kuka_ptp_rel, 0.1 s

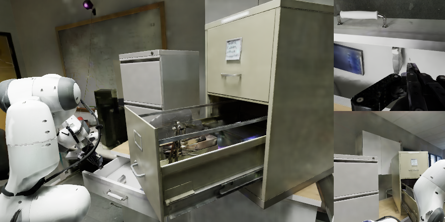R joints 37 8 8 -130 -34 134 68, 422 326 29, 29 -25 -92, 0 97 -26, 2. Camera -168 -551 589, 81 54 -24, 54 -84 -5

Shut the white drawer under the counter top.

PTP_REL {A1 1.15, A2 -0.28, A3 0.27, A4 -1.47, A5 -2.92, A6 0.27, A7 4.18}
GRIP(0.0)
